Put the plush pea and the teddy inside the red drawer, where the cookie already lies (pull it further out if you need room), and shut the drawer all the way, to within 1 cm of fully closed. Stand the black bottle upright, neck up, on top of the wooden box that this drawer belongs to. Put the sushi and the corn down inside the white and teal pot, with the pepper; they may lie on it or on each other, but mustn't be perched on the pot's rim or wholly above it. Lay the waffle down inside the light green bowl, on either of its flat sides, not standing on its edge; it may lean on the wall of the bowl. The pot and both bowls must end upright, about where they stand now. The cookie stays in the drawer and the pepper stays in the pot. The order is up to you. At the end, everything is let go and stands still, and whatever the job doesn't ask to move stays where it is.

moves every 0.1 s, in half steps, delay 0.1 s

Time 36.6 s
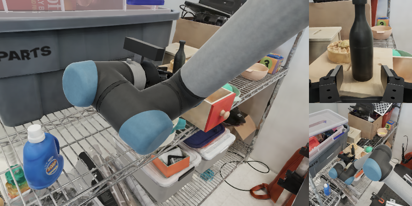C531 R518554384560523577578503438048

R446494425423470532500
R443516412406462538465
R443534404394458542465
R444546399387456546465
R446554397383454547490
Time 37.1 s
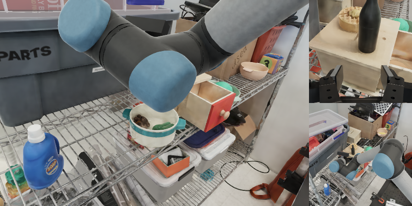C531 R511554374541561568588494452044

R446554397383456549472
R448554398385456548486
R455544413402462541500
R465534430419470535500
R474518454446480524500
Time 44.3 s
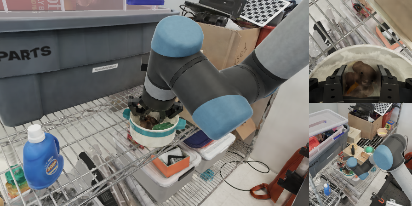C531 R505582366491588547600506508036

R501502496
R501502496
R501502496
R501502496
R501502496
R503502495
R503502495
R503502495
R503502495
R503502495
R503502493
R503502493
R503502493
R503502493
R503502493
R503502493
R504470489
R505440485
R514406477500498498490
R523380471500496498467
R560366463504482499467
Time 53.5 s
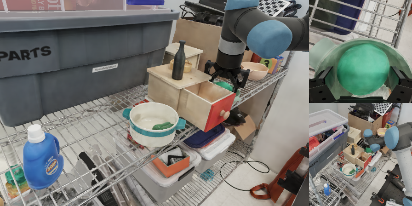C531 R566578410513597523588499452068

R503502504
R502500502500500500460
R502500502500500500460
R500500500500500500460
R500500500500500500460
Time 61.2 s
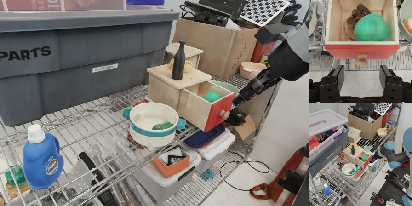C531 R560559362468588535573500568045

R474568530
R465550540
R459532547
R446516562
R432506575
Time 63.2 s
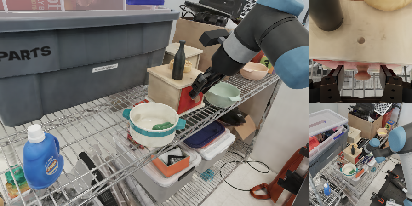C531 R539568385468588535573500568045

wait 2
R520476488
R538452476
R568428482500498498493
R592412491498496498493
R618414537497492496493
R637420578497486496490
R650434614497484495500
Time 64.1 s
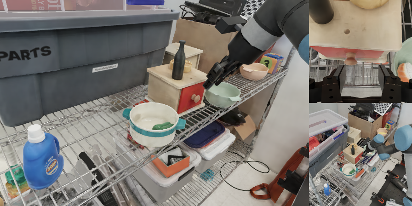C531 R549559385469589534572500569040

R658444641497482495500
R663456654497480495500
R664464662497478495500
R667476665497478495500
R668484667495478495500
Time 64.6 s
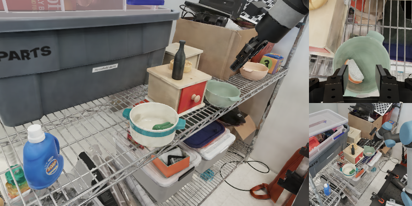C531 R572551405468590529565499576035

R670490667495478495500
R670494667495478495500
R670498667495478495500
R670502667495478495500
R669510665497480495500
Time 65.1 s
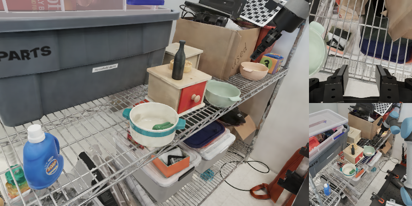C531 R597550431468592523556499583035

R669518665497480495500
R661526656497480495500
R654532650495480495500
R628530623497484495500
R602526597497488496500
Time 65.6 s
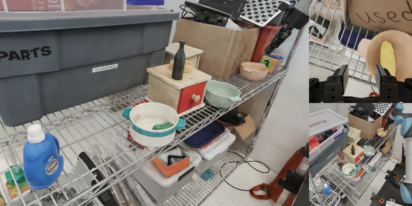C531 R621552455469593517547499588035

R568518563497492496500
R542512536
R524508519
R514506507
R509504502
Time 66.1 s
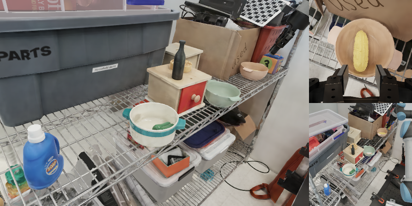C531 R630554465470594515543500590035

R506504501
R506502501
R504502499
hold
hold
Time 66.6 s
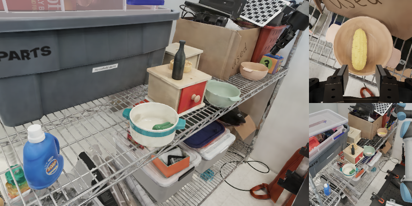C531 R631555466470594515543500590035

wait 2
R485526505496500503500
R472552512493500506500
R457582517487500507500
R446602524484500510500
R445602522485500507500
R449596519489500506500
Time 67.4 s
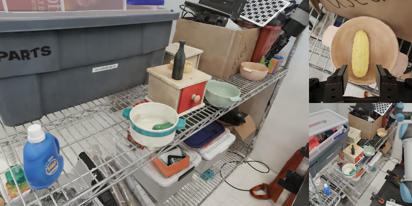C531 R628563467467594510543505590035

R456586513493500504500
R461580510
R467572507
R469566507
R477546505
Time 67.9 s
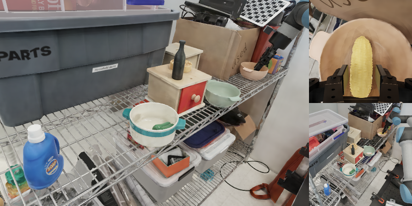C531 R622577469466594506543509590035

R483530506
R489516504500500500465
R491508504500500500465
R493502504500500500465
R495500503
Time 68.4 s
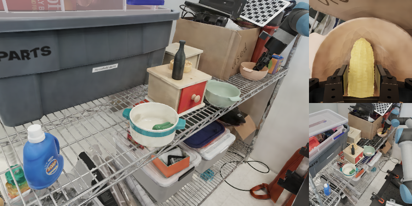C531 R620582469466594506543510590032

R496500501500500500472
R496502499500500500478
R498502498500500500478
R498502498500500500478
hold
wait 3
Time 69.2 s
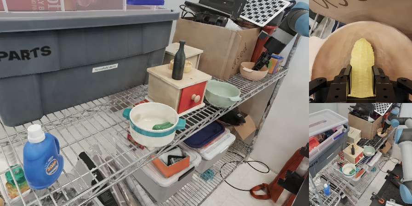C531 R619581470466594507543509590022

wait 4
R505466497
R509432496
R505398485500502500490
R503370473500504500490
R476372432500524500490
R449382392500542500490
R423402355500560500490
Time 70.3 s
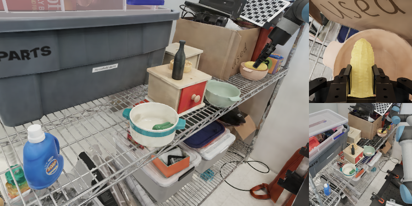C531 R618570466466594507546510588022

R401420327500570500490
R385434311500576500490
R376444305500578500490
R366454307500580500490
R358460309500582500490
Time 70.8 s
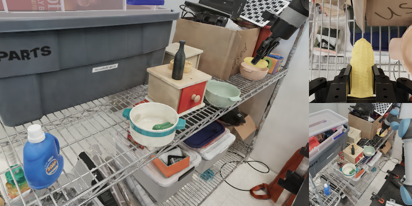C531 R603559441470594517574511567022

R351468314500582500490
R346472318502582500490
R343476322502582500490
R341478323502582500490
R341478325500582500490
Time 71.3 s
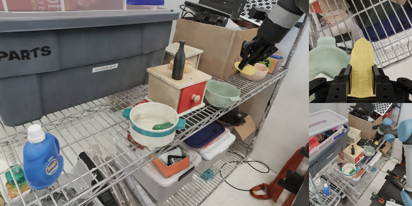C531 R580556413481594527595511530022

R341480325500582500490
R339482325500584500490
R338484327502584500490
R332488333502582500490
R329492337502582500490
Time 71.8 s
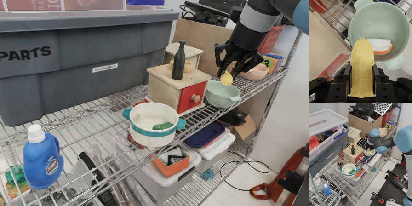C531 R555555387494595531599510487022

R323500345502582500490
R316506350500580500490
R314514363500582500490
R312524374500582500490
R333546424500564500490
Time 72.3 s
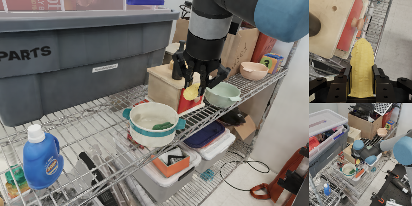C531 R528556363508595530584510447022

R353568471502546500490
R390584511502528500490
R419594535502516500490
R450592535502508500490
R471588528
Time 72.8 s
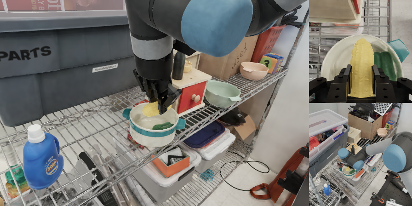C531 R508567358515595527570509429022

R484564520500502500514
R490540512500500500509
R493520508500500502509
R495506507500500502509
R497500507502500502509
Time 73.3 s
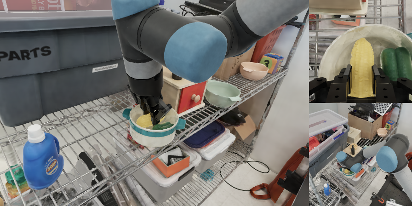C531 R506577360516595527569509428028

R497498505
R499496504
R499496504
R500496502
R500498502
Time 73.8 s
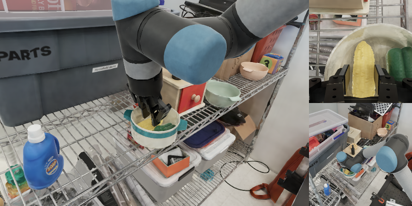C531 R505577361515595528569510428031

hold
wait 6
R500466500
R500434500
R521408502498486498507
R540392506498474498507
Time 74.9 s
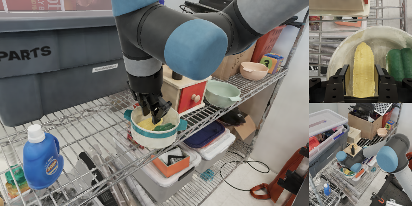C531 R505574361515595528569510428032

R582410514495440495507
R620432518492412493507
R643456530492392491500
R655472539492380489500
R653480550492372489500
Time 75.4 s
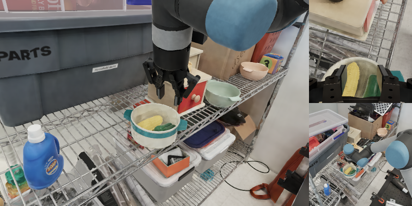C531 R518562364508595529589506454038

R649484557492368489500
R645486568492364489500
R644488574490362490500
R642488585490360490500
R643488591490356490500
